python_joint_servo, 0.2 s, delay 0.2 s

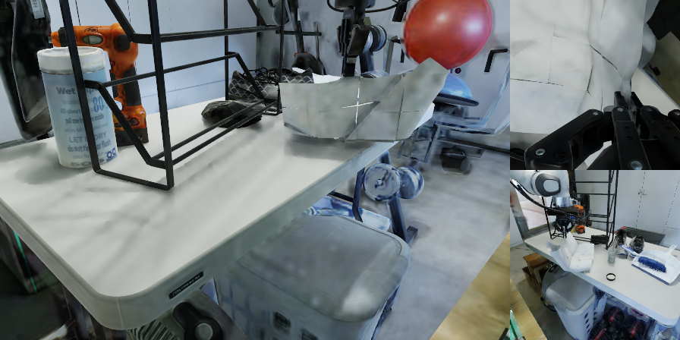R joints 15 -8 -11 -132 0 122 -49, 477 31 175, -5 3 -100, -78 62 5, 9. Camera 64 648 280, 68 -60 -42, -66 -75 1
arm.servo_j([0.255, -0.141, -0.199, -2.305, 0.003, 2.136, -0.854])
arm.gripper.move(0.009)

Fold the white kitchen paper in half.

arm.servo_j([0.199, 0.127, -0.271, -2.003, 0.154, 1.965, -1.068])
arm.gripper.move(0.000)
